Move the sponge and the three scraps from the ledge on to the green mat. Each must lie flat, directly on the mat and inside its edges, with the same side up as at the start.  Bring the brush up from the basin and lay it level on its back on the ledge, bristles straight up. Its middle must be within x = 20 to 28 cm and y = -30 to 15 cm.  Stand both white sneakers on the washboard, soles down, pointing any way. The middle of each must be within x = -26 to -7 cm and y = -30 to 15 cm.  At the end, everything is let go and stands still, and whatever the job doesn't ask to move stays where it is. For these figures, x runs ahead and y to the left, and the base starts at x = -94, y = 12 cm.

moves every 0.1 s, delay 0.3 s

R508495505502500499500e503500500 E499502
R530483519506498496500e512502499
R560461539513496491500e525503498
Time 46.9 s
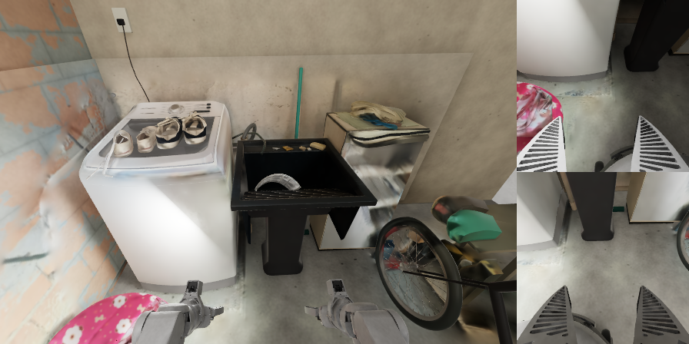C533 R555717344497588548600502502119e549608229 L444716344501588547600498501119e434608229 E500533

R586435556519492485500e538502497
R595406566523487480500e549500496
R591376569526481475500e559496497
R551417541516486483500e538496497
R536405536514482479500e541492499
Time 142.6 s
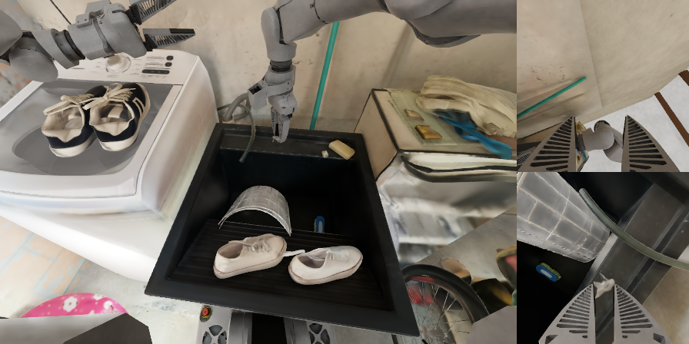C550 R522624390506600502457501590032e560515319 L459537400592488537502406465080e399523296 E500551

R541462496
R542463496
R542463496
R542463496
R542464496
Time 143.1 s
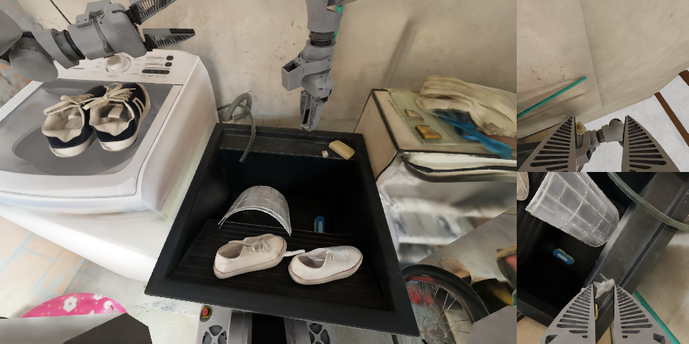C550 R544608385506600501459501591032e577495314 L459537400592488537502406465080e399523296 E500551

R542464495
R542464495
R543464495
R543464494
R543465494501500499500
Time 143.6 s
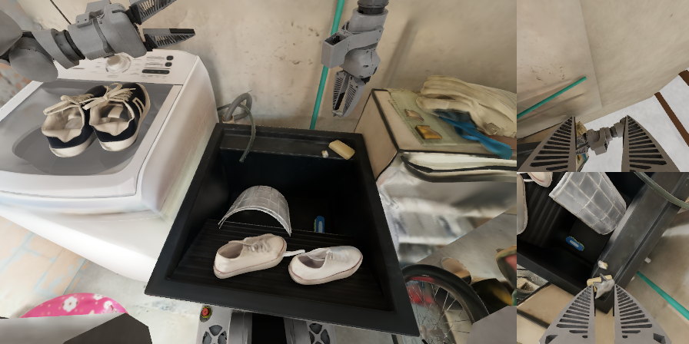C550 R567591381506600502459501591032e591484303 L459537400592488537502406465080e399523296 E500551

R526477499
R510489503e508501496
R503496503e504503499
R502497503
R502498503
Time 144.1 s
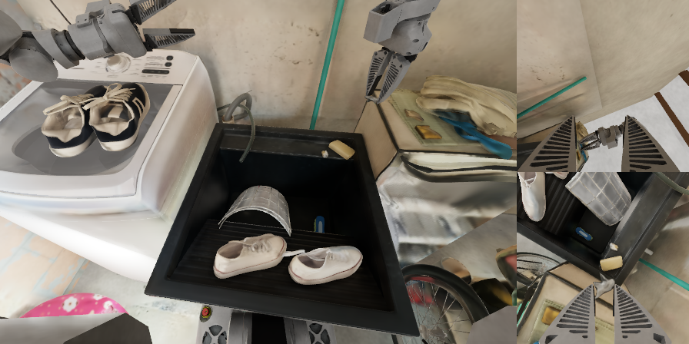C550 R581580378506600502459500591032e599480296 L459537400592488537502406465080e399523296 E500551

R502498503
R502499502
R501500501
hold
hold
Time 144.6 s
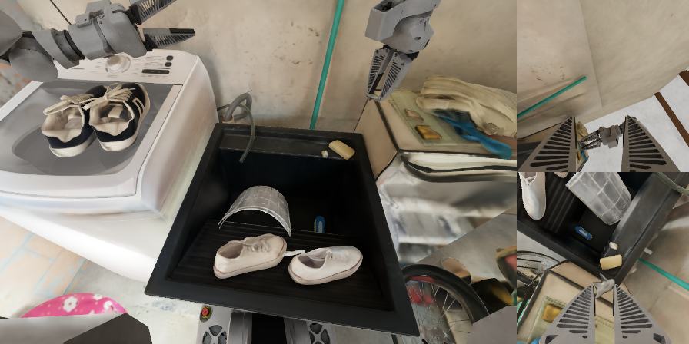C550 R582579379506600503459500591032e601481296 L459537400592488537502406465080e399523296 E500551

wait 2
R514500502501500501500e508504497
R548502503502499501500e525514490
R588509496502499501500e542527481
R611522479e550537474
R605531464498500501500e545538472
R570527466497500501500e529528479
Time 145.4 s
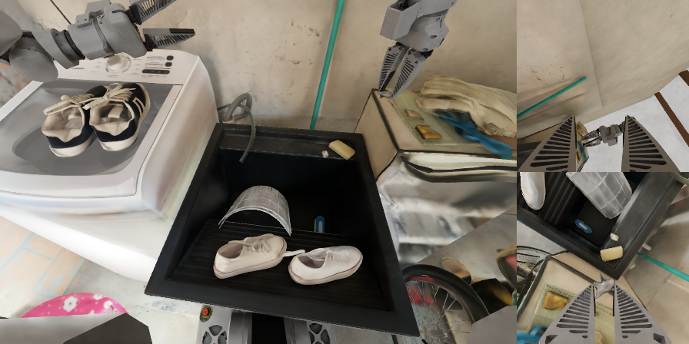C550 R595579381507600505457498590032e606484294 L459537400592488537502406465080e399523296 E500551

R529514482e512513491
R505505495
R500502498
R500502498
R500501499
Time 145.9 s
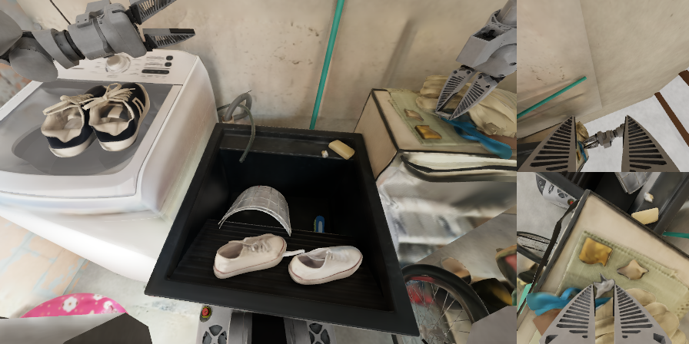C550 R630588371507600504458499591032e621496285 L459537400592488537502406465080e399523296 E500551

hold
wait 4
R499507500
R499513500
R500511500
R502509500
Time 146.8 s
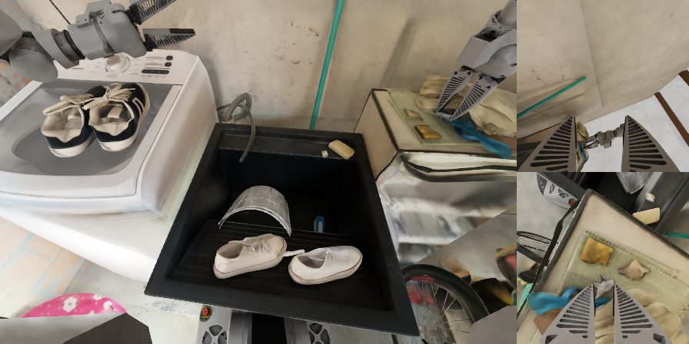C550 R630589370506600503457500590032e621497285 L459537400592488537502406465080e399523296 E500551

R502510500e505511499
R501510500e505512499
R500509499
R501506499
R500504501
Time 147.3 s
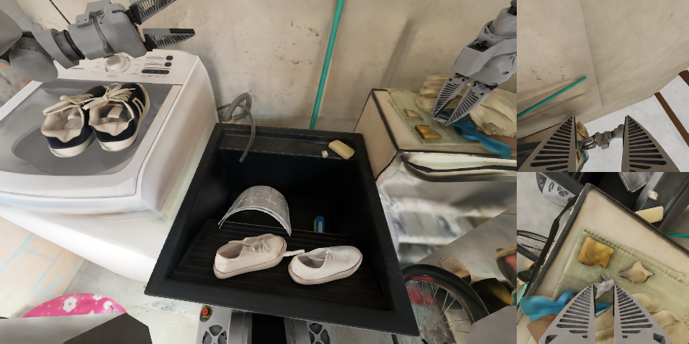C550 R630593370507600503457500590032e622499285 L459537400592488537502406465080e399523296 E500551

R500502502501501500514
R500501502501501500512
R500499502500500500507
R501499502
R500499502
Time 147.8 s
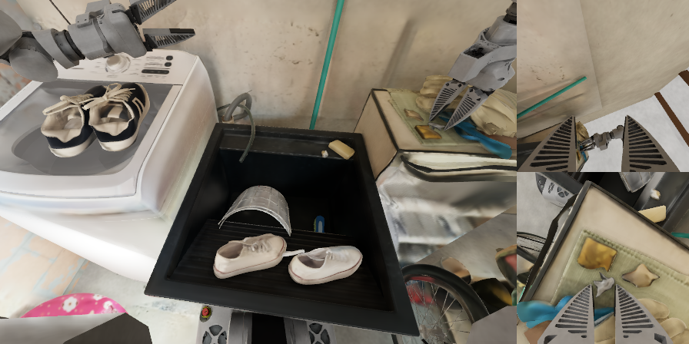C550 R630595370506600503458500591040e623500285 L459537400592488537502406465080e399523296 E500551

R498499501
R499488501
R499478501
R480470506502494500500
R462468509503488499500
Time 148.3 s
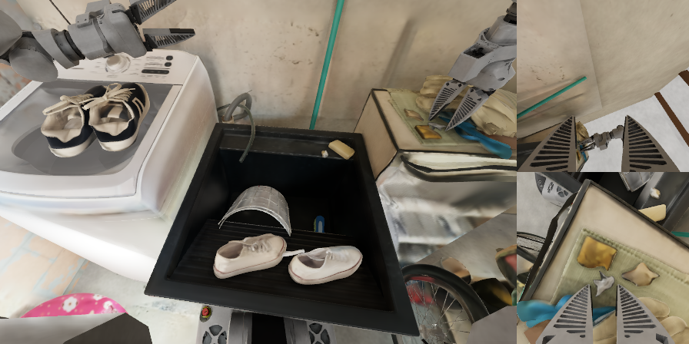C550 R631595370507600503458500591043e623500285 L459537400592488537502406465080e399523296 E500551

R452467510503484499500
R454467509503484498500
R455468508502484498500
R455468508502484498500
R454469508502484498500e480473506
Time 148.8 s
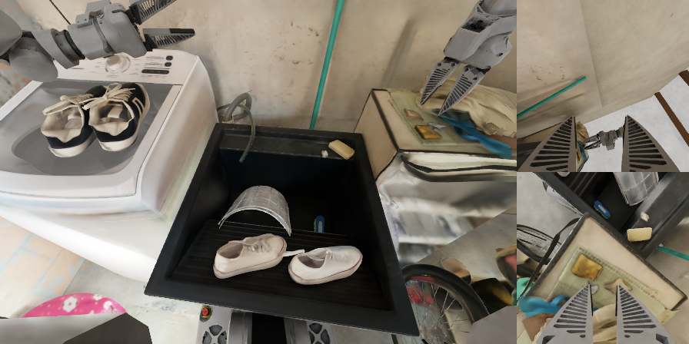C550 R614580372506600507442498581043e619492285 L459537400592488537502406465080e399523296 E500551

R453470507502484499500e477471506
R454468508503484498500
R454469508503485498500
R470480506501491499500
R490493501500497500500e491493503
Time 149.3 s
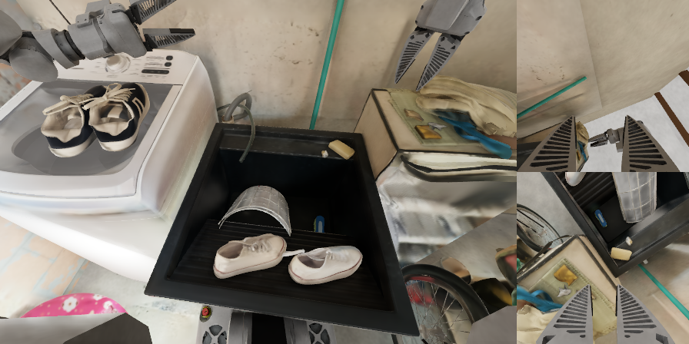C550 R592566375507599512422498562043e612482287 L459537400592488537502406465080e399523296 E500551

Re496495500
hold
R498499501
hold
hold
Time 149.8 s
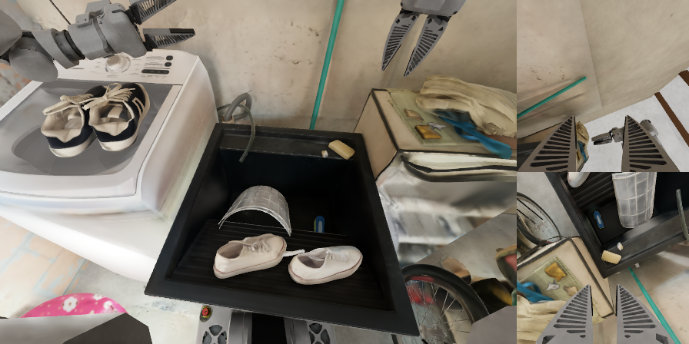C550 R584561377507599514417497556043e607478288 L459537400592488537502406465080e399523296 E500551

hold
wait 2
R500505503500499499500e499502503
R497518510500496498500e496506510
R494536518500491497500e493514519
R488554522500487496500e491522526
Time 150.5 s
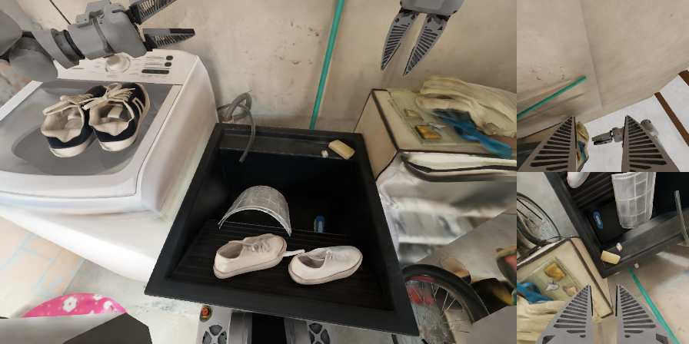C550 R584561377506599514417497556043e606478289 L459537400592488537502406465080e399523296 E500551

R483569521499484496500e489529531
R476581515497481498500e487535533
R472588506495480499500e486540533
R469589495493480500500e486542530
R468584486493481501500e487542525
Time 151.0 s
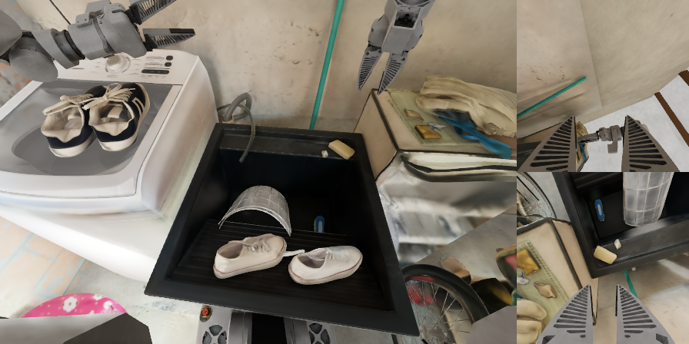C550 R576586388507598518406500535043e602489300 L459537400592488537502406465080e399523296 E500551

R471574481493483502500e489538519
R477558480493487502500e491531514
R486537485495492501500e493520509
R495517493498497500500e498509504
R499505498
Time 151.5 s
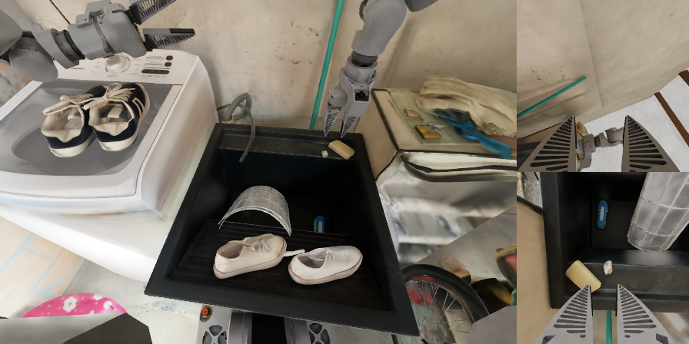C550 R563620384501599510400500507043e596504310 L459537400592488537502406465080e399523296 E500551

hold
hold
R501501502
R501501502
hold
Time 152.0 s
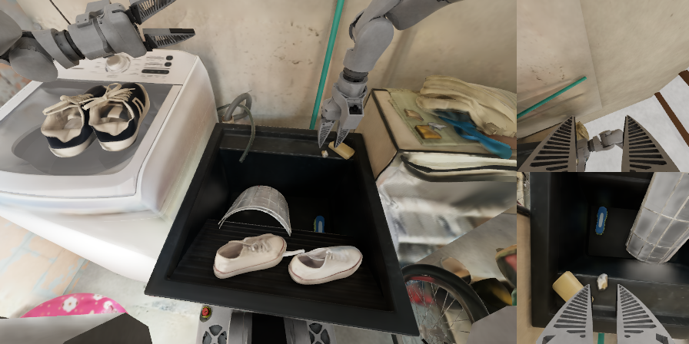C550 R560626381500600507400500503043e595508312 L459537400592488537502406465080e399523296 E500551

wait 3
R500506501
R501512502
R501512502
R500512502500500501495
R499514503500500501495
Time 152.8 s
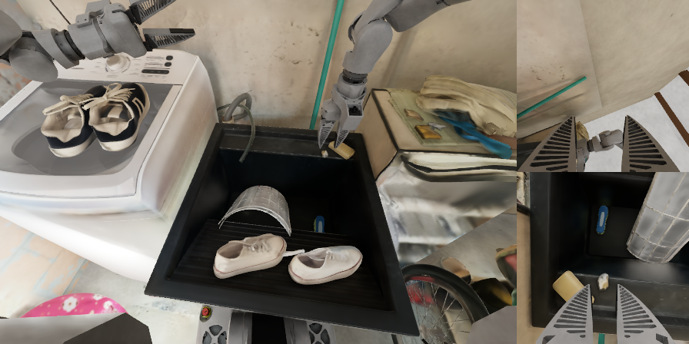C550 R561629381501600507400501502043e595510312 L459537400592488537502406465080e399523296 E500551

R500512502
R499510501
R499508501
R499507501
R499506502
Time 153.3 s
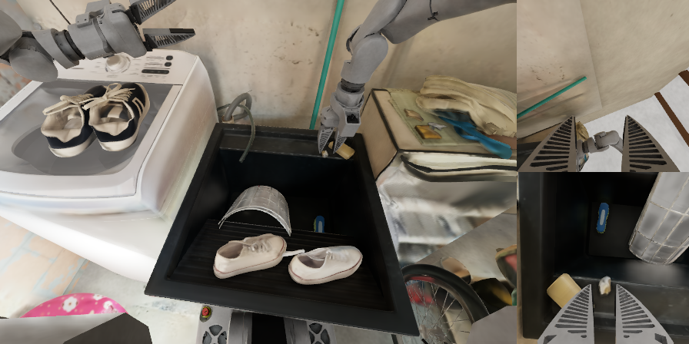C550 R562634381500600507400500502038e594513313 L459537400592488537502406465080e399523296 E500551

R499504502
R498503501
R498501501500500500495
R499500501500500500495
R499500501500500500495
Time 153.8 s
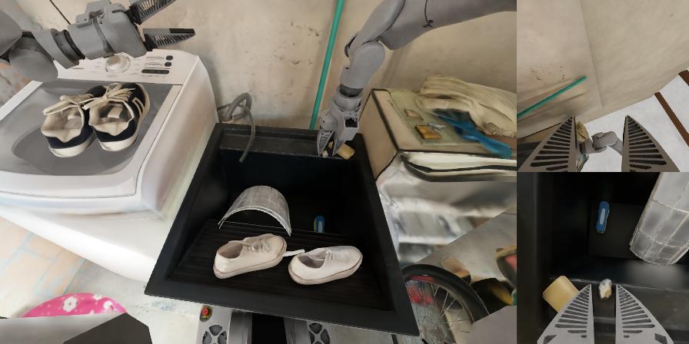C550 R562637382500600507400500503038e594515314 L459537400592488537502406465080e399523296 E500551

R499500501500500500495
R499500501500500500495
R499500500500500500495
R499500500500500500495
R500500500500500500495
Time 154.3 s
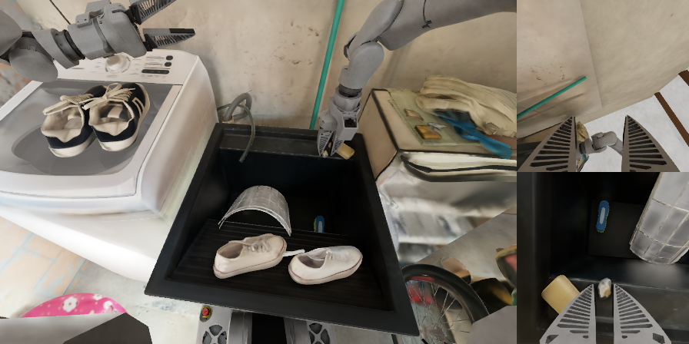C550 R562637382500600507400500502029e594515314 L459537400592488537502406465080e399523296 E500551

R500500500500500500495
R500500500500500500495
R500500500500500500495
R500500500500500500495
R500500500500500500495
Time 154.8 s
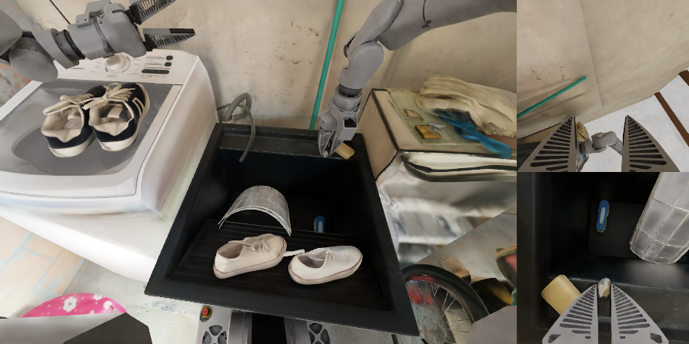C550 R561637382500600507400500502019e594515314 L459537400592488537502406465080e399523296 E500551

R500500500500500500495
R500497500500500500508
R500493500
R500480501
R499470500
